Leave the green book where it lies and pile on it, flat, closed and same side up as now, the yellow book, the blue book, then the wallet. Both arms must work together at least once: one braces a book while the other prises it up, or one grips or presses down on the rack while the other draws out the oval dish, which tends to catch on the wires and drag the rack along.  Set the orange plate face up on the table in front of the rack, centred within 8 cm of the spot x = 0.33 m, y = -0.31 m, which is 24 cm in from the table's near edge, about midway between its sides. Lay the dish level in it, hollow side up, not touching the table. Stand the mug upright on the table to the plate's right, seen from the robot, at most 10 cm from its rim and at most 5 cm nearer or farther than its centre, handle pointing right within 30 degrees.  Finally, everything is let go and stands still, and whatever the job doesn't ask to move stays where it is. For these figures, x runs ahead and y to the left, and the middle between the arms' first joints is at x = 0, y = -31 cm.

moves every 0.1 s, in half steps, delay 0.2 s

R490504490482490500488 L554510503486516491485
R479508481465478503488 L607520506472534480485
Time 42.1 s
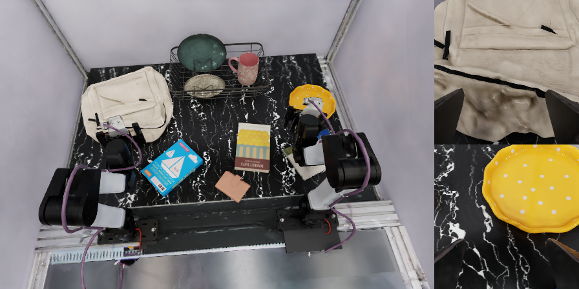C561 R575716399521530593597505476088 L405706382470512595595503530089

R471508473450468506478 L657522511459548471474
R466498478447464507486 L674518516452550465483
R461512469440460512478 L678536509440550463473
R458532454431458516486 L677554496432548465484
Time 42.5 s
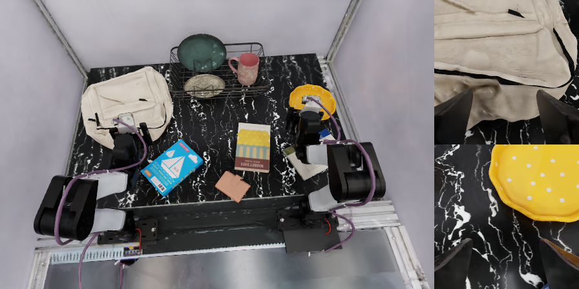C561 R572717397513543589599504484069 L420707384486524596599498515065

R457536444430458522477 L678564488423544466474
R455528443431460526486 L679562484421542467484
R453526441434460531478 L681552483419538469473
R454524439435462535486 L680544479419534469483
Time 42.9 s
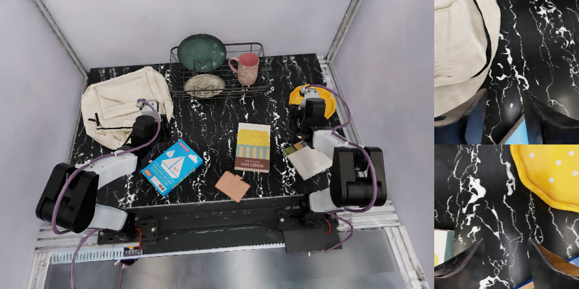C561 R568718394495566575600509499043 L447712388514550585598484493034

R454520437438466542477 L681540475416530472482
R452514439441468547486 L680538468413528476493
R449506440446472552484 L677534466410526481491
R449500442448476554493 L674532461409522485500
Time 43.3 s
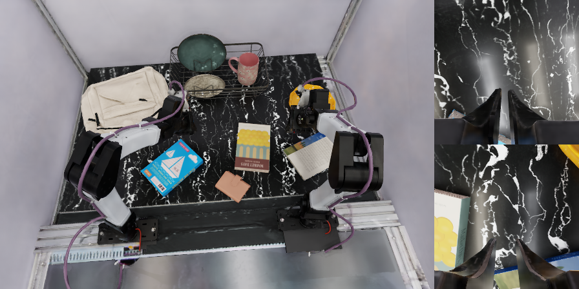C561 R563723388473583549596526508017 L474718390536573558593467485006

R449494442451482559491 L640534454418516491500
R450490447454486562500 L607538447427512495500
R450488447455490566500 L555544444447506499500
R449484449457494569500 L522544455463502500500
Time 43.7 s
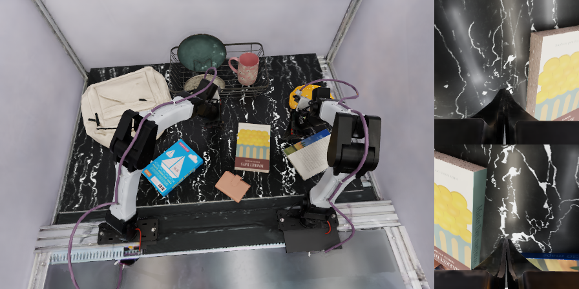C561 R557727380448583522585552504000 L503725391547586521588454489000

R458478465470496553500 L505528466478500499500
R470470479484498536500 L505510478488500498500
R479464494497498522500 L506502483490502498500
R487466501501498516500 L505502485492502498500
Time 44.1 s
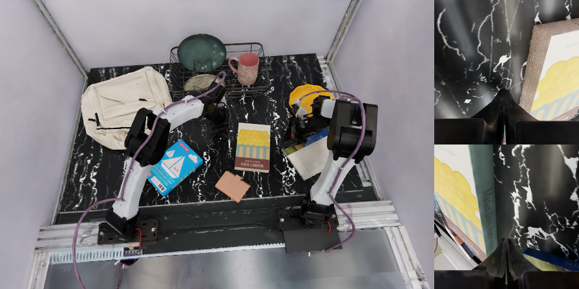C561 R553729374431572507572569494000 L505731388546588511589454494000

R491470502501498513500 L505502487492502498500
R493472503502498511500 L505502487492502498500
R493478503502500509500 L504502489494502499500
R496486499501500506500 L504502491
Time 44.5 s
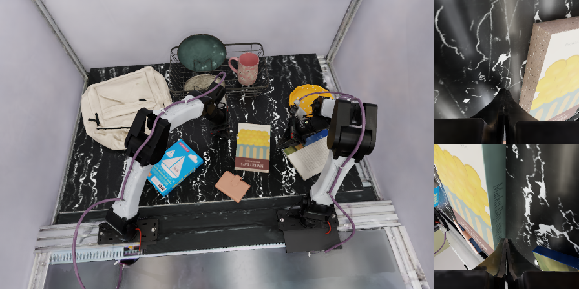C561 R551726374427568506568573494000 L506731387547588509588454495000

R498492500 L503500495
R500496500 L504498499
L504498499
L504498501
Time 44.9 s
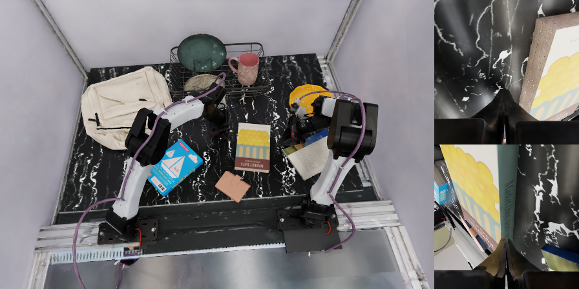C561 R550725373425566506566575494000 L506731386547588507588453496000

L504498501
L502498502
L501498504
L499498504
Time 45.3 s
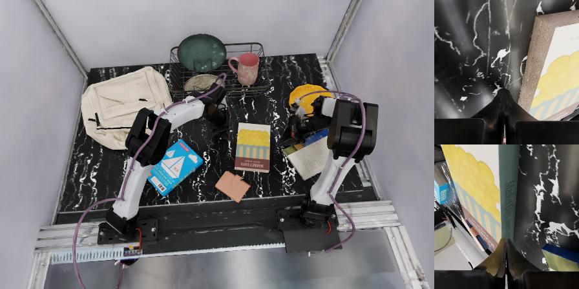C561 R550725373425566506565575494000 L506731386547588507588453495000

L499498504
L499498504
R500512510 L504498501
R496526520500504500500 L509498498506500499500
R491534525 L511500494508500500500
R486542526498506502500 L514500493511502498500
R480538518493506503500 L514500493510500500500
R473530513493504503500 L511496494512500501500
R472520506493502503500 L511494496514500501500
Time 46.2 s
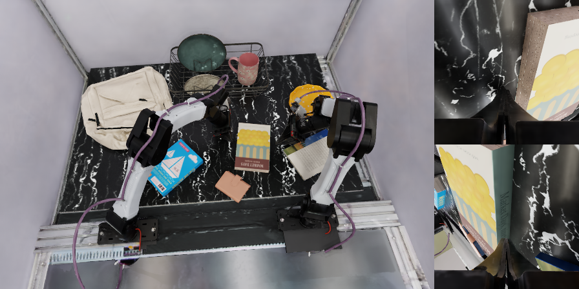C561 R551727376426566509566575494000 L508732384548588507588453494000

R478518499493500503500 L512494492516500501500
R485518495491502504500 L514494491516500501500
R487518493491502504500 L515494489516500501500
R488518491491502504500 L515494489516500503500
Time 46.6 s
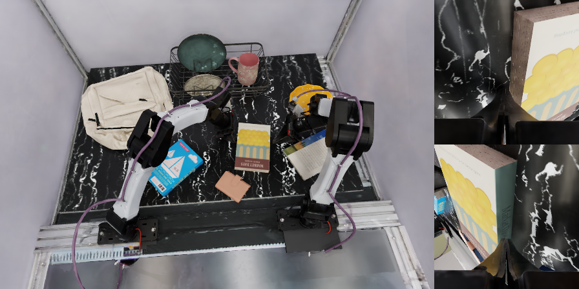C561 R549728379426566510566575495000 L511732383549587509587451491000

R488518491489502504500 L512494490516498503500
R482518488491500502500 L512494490514500503500
R478514487491500502500 L510494490512500501500
R470508490 L502492492510500500500
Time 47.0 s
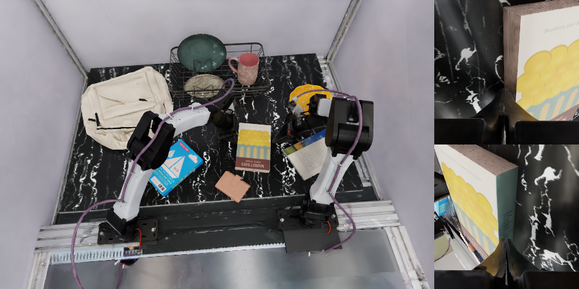C561 R548729379425566510565575493000 L513732382549586514587453488000

R460504494 L493490492508500500500
R463504492 L495490493508500502500
R467498493 L499490494506500499500
R471494492 L503490495507502497500
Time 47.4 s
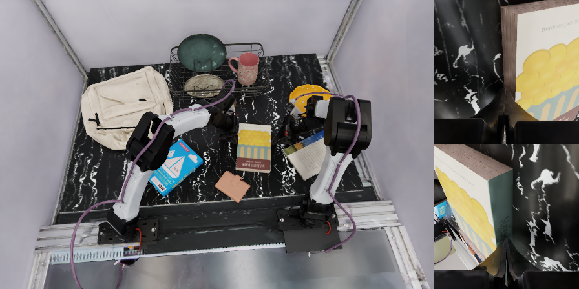C561 R546731379426567510566575491000 L513732382548587515588454488000

R473492490499496504500 L505490495505502497500
R473492490499496504500 L507490495505502497500
R473492490501494504500 L507490495505502497500
R475492491501494504500 L507490495505502497500
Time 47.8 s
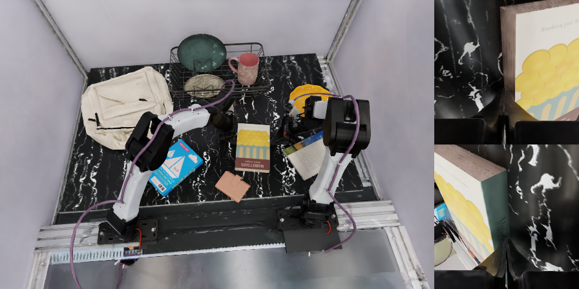C561 R546732379427567510566574490000 L512732382547587516588455488000

R475490491501494504500 L507490495505502497500
R477490491499496506500 L511490498
R479490492499496506500 L513490499
R483490492499496506500 L515490499503502495500
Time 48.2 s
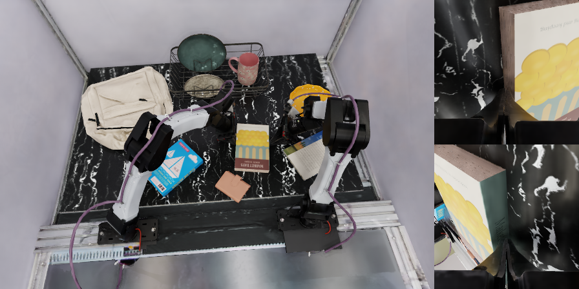C561 R545732379427567509567574491000 L511732381546587517589455488000

R483490492499498506500 L515490499503502495500
R484490490499498506500 L515490499503502495500
R484490490499496506500 L515492499
R484490490499496506500 L513492499
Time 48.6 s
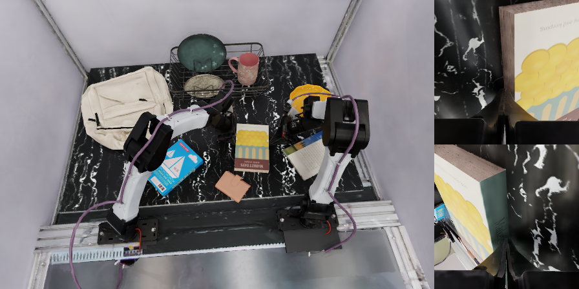C561 R545732379427567509567574491000 L511732381546587517589455488000

R483490492499496506500 L513492499
R483490492499496506500 L512492501
R483490492499496506500 L512492501
R483490492499496506500 L512492501
R483490492499496506500 L513492499
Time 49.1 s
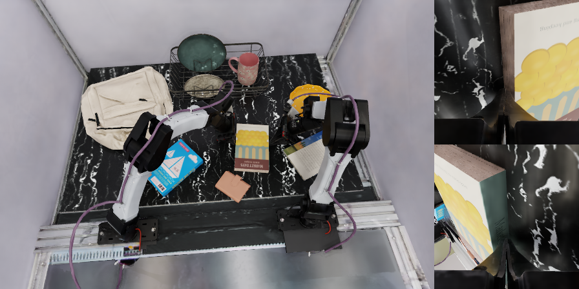C561 R545732379427567510567574491000 L511732381546587517589455488000

R481490492498496508514 L510492500
R479490492500496508507 L508492500
R477490491499496512513 L506492501
R473486492501496516507 L506492501
R475482493502498521518 L502492500
R475482493501496523515 L504492501499504494500
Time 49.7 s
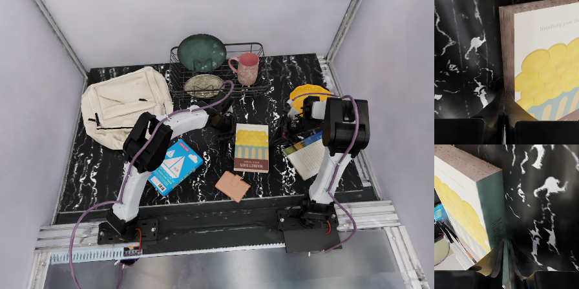C561 R545732379427568510567574491007 L510732382545587518589456488000

R477480491501496525523 L506492501500504492500
R479482492501496527516 L510492500498504489500
R479480492502496529524 L512492501498504489500
R480482490502496527516 L516492499498504489500
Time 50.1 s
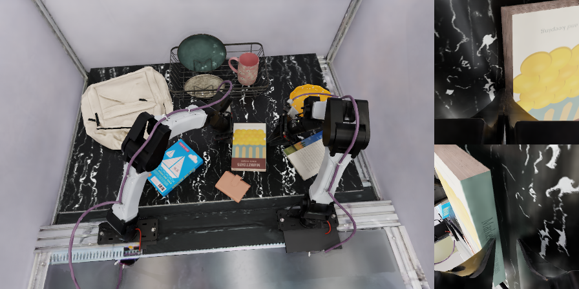C561 R543730379423563510563577492027 L508732382543588519590459488000

R477480491501496527523 L516492499498504489500
R475482491501494525515 L519492498497504487500
R471478490501494527515 L519492498497504487500
R469478491501494525508 L521492496497504487500
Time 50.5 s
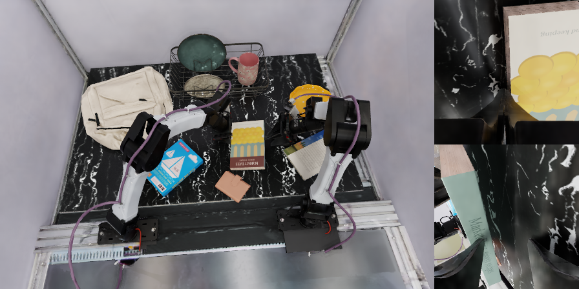C561 R543727379419557512556582492052 L507732382543588519590459488000

R463472490500494531496 L521492496497504487500
R461468492501494535500 L521492496497504487500
R457466491502494537491 L521492496497504487500
R459468491500494537500 L521492496497504487500
